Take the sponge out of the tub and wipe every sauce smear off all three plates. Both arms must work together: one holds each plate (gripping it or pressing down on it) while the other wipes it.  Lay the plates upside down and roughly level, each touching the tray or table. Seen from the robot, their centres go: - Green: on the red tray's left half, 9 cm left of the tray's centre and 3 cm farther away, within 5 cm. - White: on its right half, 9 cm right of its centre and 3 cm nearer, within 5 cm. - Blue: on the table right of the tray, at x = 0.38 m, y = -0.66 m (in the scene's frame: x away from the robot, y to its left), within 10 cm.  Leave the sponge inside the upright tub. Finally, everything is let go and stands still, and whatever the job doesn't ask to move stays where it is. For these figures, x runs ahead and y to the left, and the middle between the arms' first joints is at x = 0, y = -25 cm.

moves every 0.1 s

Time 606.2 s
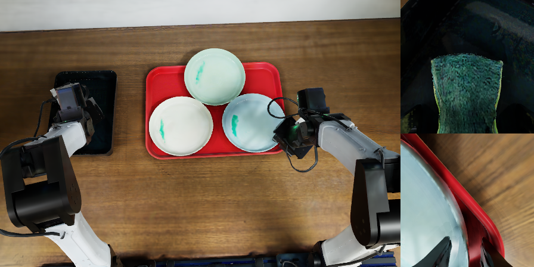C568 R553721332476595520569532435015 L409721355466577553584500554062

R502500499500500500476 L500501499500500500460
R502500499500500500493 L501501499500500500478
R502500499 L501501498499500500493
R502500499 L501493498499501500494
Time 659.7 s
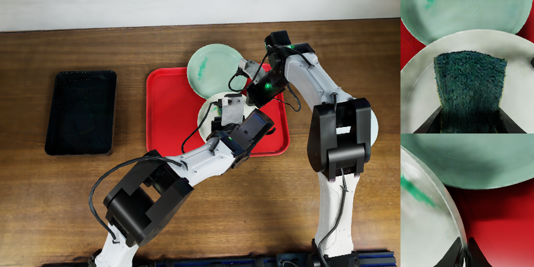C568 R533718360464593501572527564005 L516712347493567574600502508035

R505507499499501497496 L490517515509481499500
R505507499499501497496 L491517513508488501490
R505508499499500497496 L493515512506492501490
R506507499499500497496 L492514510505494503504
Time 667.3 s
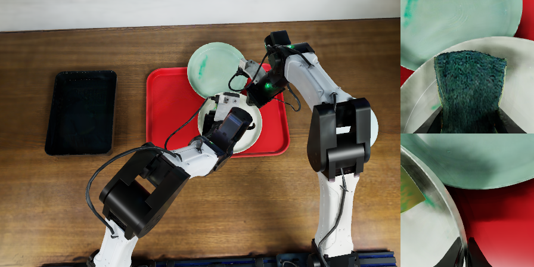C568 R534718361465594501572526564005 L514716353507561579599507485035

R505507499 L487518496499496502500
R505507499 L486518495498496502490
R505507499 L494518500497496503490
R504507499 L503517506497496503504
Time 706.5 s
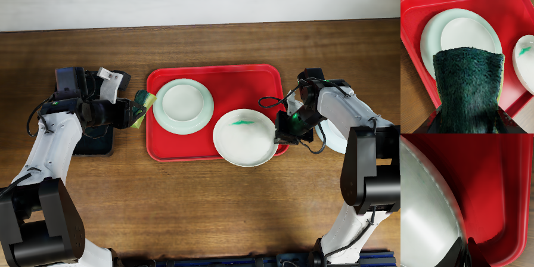C568 R551719331467594490594531484004 L463691344561569540579456457036

L561491496504504512490
L559493496504503512490
L559496497505503512490
L558496498506503512490
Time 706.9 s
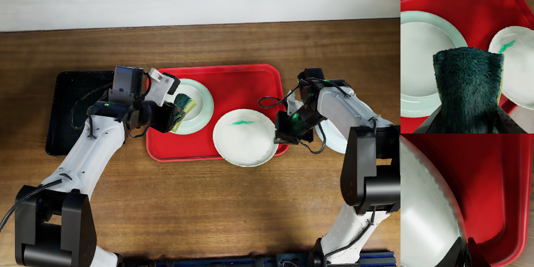C568 R551719331467594490594531484004 L487692341557575535577466446036

L558498500506503512490
L558499504507503512490
L559500510508503512490
L560498513509503511490
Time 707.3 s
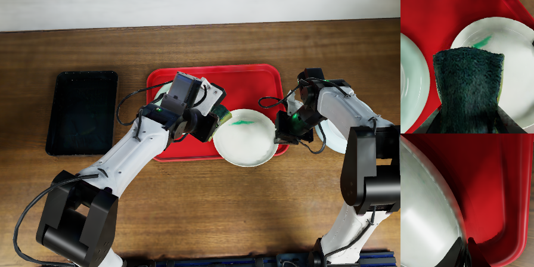C568 R551719331467594490594531484004 L510697337550581530574477437036

L551498515509502509490
L541499515509501508490
L523499515508499506490
L512498515508498504490
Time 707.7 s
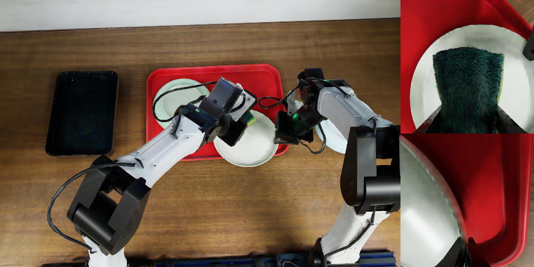C568 R551719331467594490594531484004 L523702336545584530572486432036

L504492515507497501490
L502487515506497500490
L501486512505498499490
L502486512505498499490
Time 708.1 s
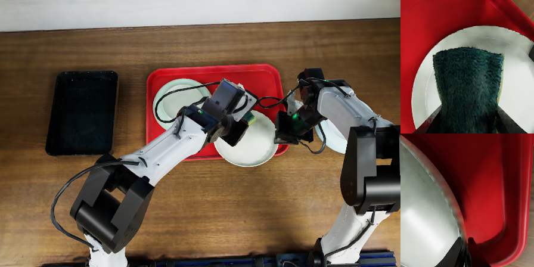C568 R551719331467594490594531484004 L523703337543584532573489432036

L502486511504498499490
L502486511504498499490
L502487510504499499490
L501491507
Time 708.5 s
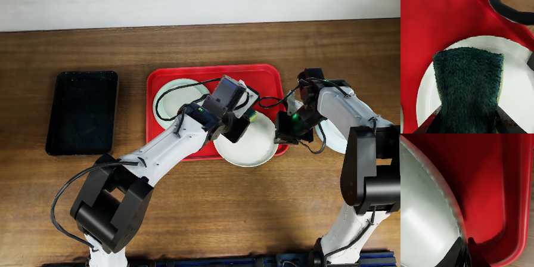C568 R551719331467594490594531484004 L524701339544583535573490433036

L500495503
L499497502
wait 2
L503503502
L506507504
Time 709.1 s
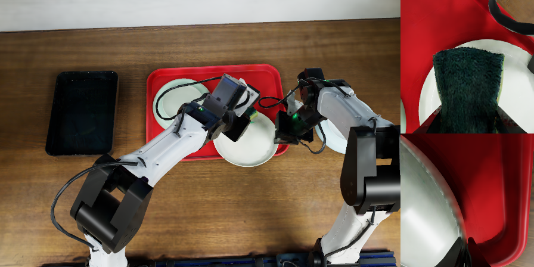C568 R551719331467594490594531484004 L525700340544582536573490433036

L511524507498500500490
L515539507497500501490
L512543502496500501490
L508538496496500501490
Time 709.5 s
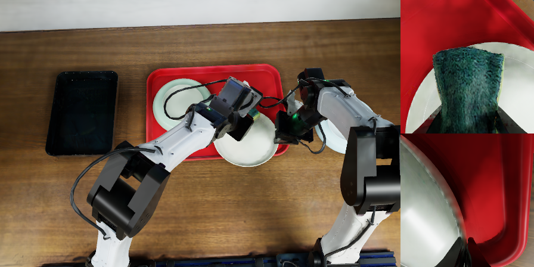C568 R551719331467594490594531484004 L528709343543583535574490433036

L504529494
L500530492
L497533488497500502490
L495536484495500503490
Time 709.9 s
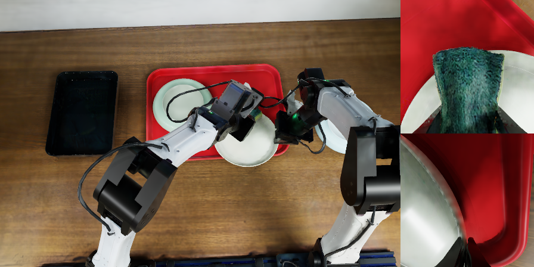C568 R551718331467594490594531484004 L530714345545581537574490433036

L495531484495501503490
L495525486495501503490
L503522485495500503490
L511521485495500503490
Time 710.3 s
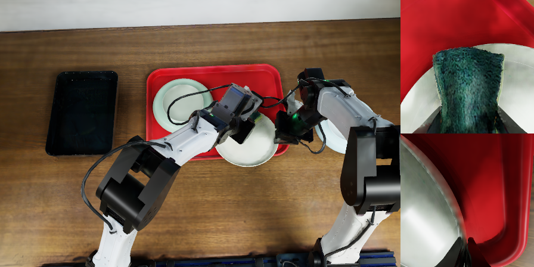C568 R551718331467594490594531484004 L530716344545581537574489433036

L497519487496500503490
L480514493497500502490
L473510482497500501490
L472507469497500502490
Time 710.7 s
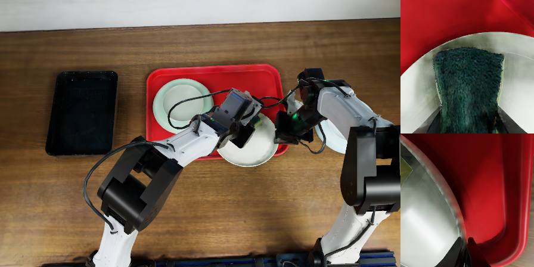C568 R551718331467594490594531484004 L529719341545582536573489433036

L483507480497500503490
L497510499497500503490
L511508501497500502490
L521505498
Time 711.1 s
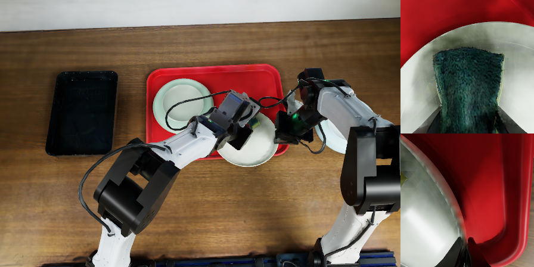C568 R551718331467594490594531484004 L529719341544583535574489433036

L505497496
L491489496
L479491501
L475493504
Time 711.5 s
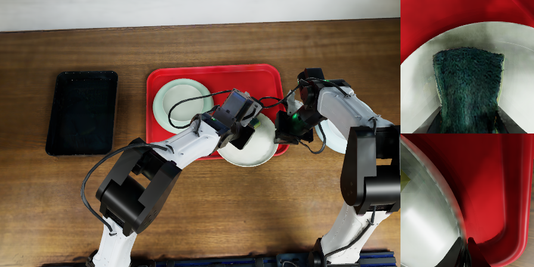C568 R551718331467594490594531484004 L528718341542584534575490434036

L480503501
L488512493
L492511479499503500490
L491508468498503501490
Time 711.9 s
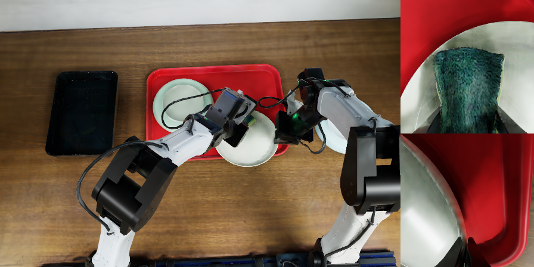C568 R551718331467594490594531484004 L525719342543582536575490434036

L497507481497502501490
L505509500497502501490
L519509501497502501490
L530508496
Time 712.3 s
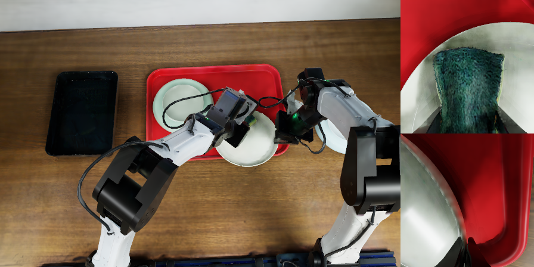C568 R551718331467594490594531484004 L527719343543583536575490434036

L515506487
L497504484
L488492489
L488481491
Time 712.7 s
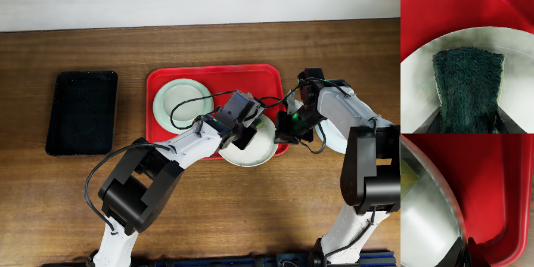C568 R551718331467594490594531484004 L530719340543584534573490433036

L479459497499497501490
L473441505502494499490
L460433515506491497490
L450435519508488496490
